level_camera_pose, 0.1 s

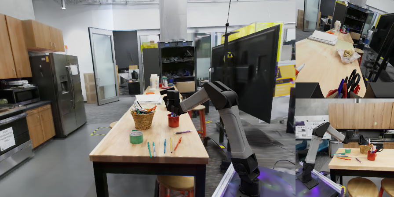R 156 268 1063, 9 0 100, 96 -27 -8, 23. Camera 425, -1 19 98, 100 4 0
R539567516509500600596473492023

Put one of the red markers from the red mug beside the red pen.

R540574518508503600595469494023
